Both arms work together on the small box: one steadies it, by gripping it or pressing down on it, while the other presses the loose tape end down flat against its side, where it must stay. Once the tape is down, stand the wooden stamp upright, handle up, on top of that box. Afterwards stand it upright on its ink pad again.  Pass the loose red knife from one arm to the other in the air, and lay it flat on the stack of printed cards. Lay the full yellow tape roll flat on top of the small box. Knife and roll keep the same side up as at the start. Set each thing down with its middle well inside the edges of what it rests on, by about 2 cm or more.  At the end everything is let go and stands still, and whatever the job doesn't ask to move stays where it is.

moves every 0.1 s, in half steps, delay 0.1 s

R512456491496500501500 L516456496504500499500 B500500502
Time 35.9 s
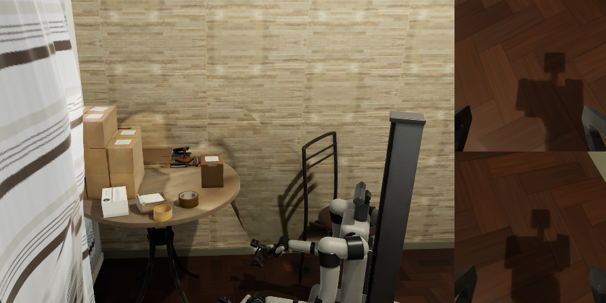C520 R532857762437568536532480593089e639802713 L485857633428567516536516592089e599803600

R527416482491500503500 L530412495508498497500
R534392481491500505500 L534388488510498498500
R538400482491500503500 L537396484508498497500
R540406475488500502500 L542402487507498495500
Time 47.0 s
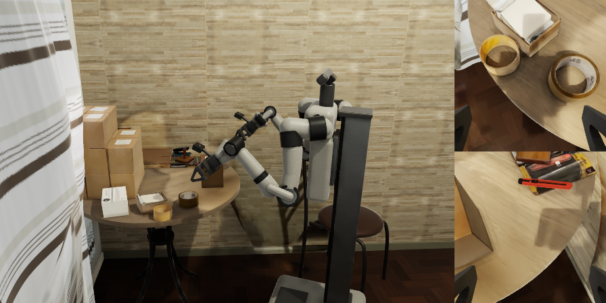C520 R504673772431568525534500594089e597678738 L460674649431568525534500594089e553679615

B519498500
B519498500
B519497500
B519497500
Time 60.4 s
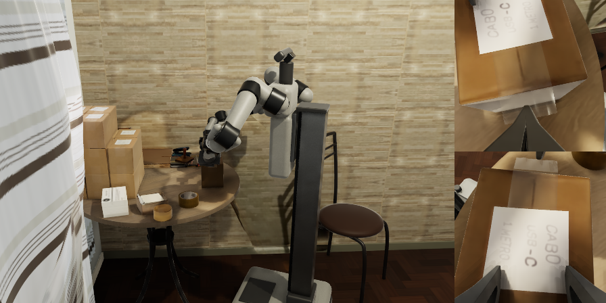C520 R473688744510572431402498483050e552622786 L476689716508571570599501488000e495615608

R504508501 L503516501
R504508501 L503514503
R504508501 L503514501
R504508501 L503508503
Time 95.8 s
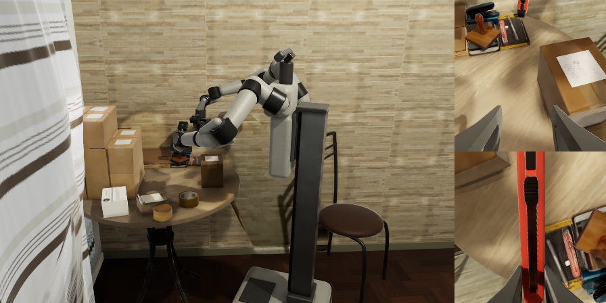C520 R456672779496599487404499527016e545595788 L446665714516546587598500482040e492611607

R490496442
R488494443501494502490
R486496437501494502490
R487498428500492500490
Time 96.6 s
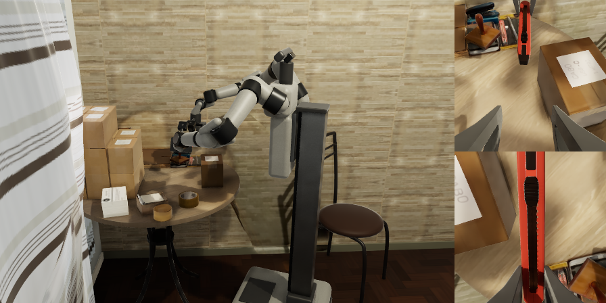C520 R452671755496599487402499520016e537598784 L446665714516546587598500482040e492611607

R499500462
R500500470
R499500475500496500490
R501500478
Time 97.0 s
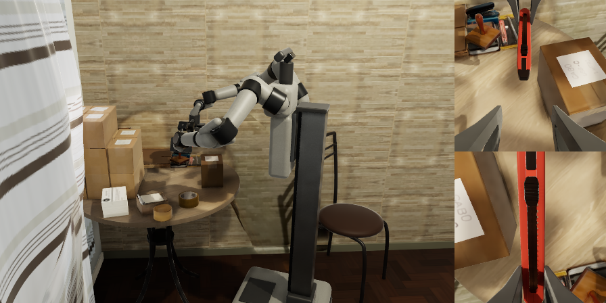C520 R451671750496599486402499519016e535599783 L446665714516546587598500482040e492611607

R501500478
R499500479
R499498479
R501500485
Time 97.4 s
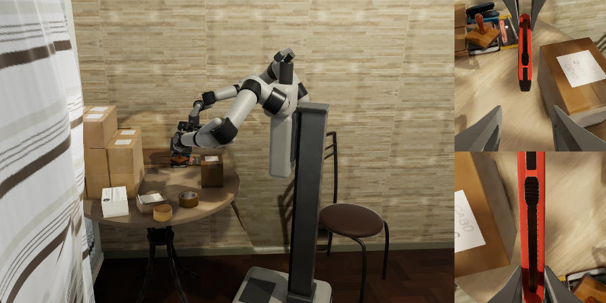C520 R451671747496599486402499518016e534600782 L446665714516546587598500482040e492611607

R502498493
R502498495
R503498497
R503498497
R503498497
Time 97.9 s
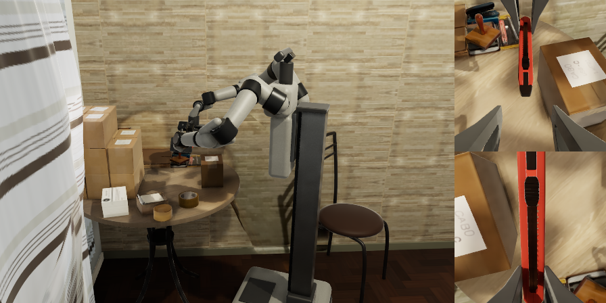C520 R451672746496599486402499518016e534600782 L446665714516546587598500482040e492611607

hold
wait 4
L502506516
L505514532500498500500
L508518540
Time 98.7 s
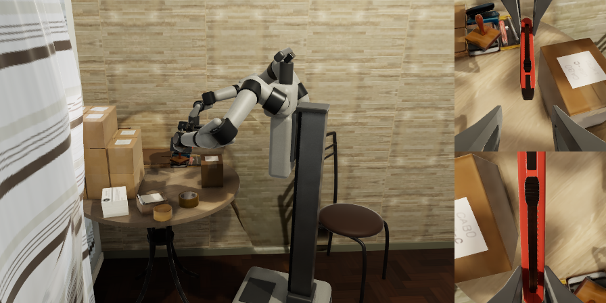C520 R451671745497599486402499518016e534600782 L445666717515546587599500483040e491612608

L510518535
L507518525
L503512514
L504510511
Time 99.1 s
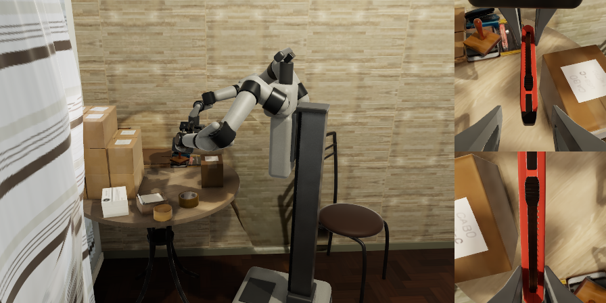C520 R451671745497599486402499518016e534600782 L447668722515545588598500483040e490615611

L503512509
L505512513497498499500
L505512513
L505512513
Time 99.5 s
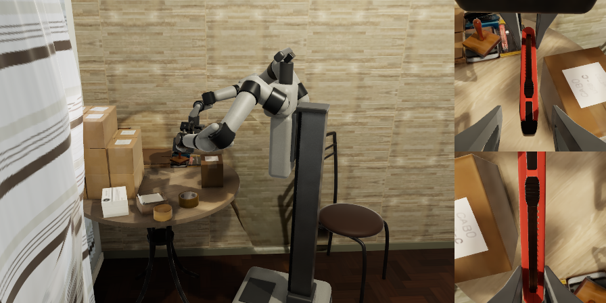C520 R451671745497599486402499518016e534600782 L447669724515546588599500483040e490617613

L504512511
L503510508
L503508501
L501506497
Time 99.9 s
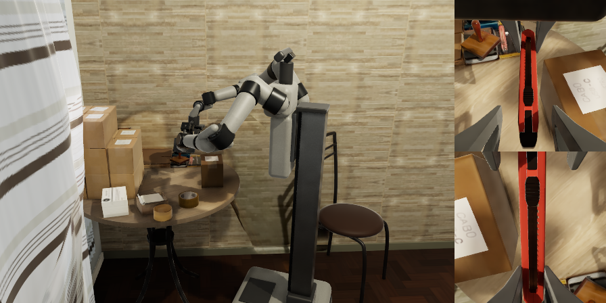C520 R451671745497599486402499518016e534600782 L447670727515546588599500483040e489618614

L501506497
L502506499
L502506499
hold
hold
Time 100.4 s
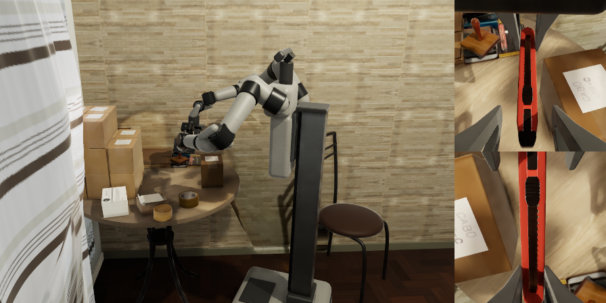C520 R451671745497599486402499518016e534600782 L448670726515546588599500484040e489618614

hold
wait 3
L500498500500498500460
L500498500500500500460
L500498500500500500476
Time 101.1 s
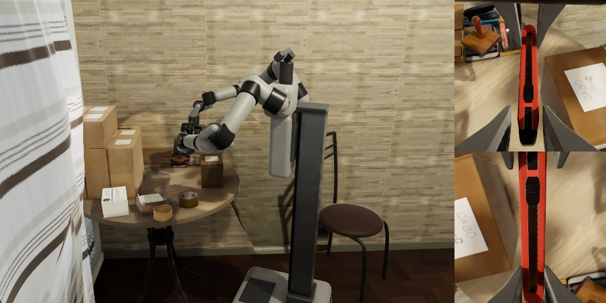C520 R451671745497599486402499518016e534600782 L447671726514547587599500485016e489618614

L501496502500500500486
L500496500500500500486
L500498500500500500486
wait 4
R500498500500498500525
R500498500500498500525
R498498501500500500521
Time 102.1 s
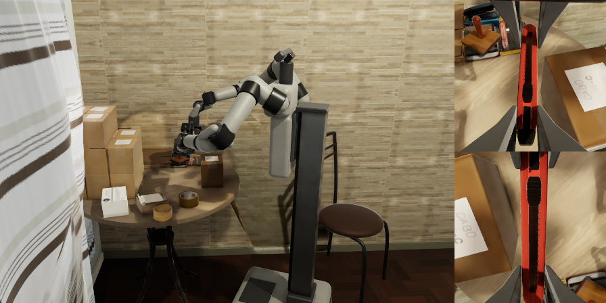C520 R451671745496599486402499517027e534600782 L447671726514547587599500485016e489618614

hold
hold
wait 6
R502476510 L494500470502502499490
R502452523 L490502442502506499490
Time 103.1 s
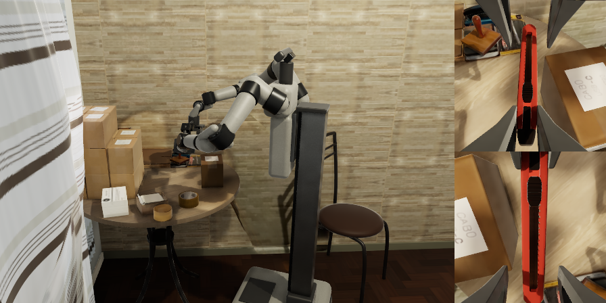C520 R451671745497599486401500517039e535599782 L448670726515546588599500483016e490617613

R505452530496502501500 L479504423500494500490
R507466531492508503500 L469504420499480498490
R516484528491510503500 L471502425500476500490
R514494516492506503500 L481498454500486500490
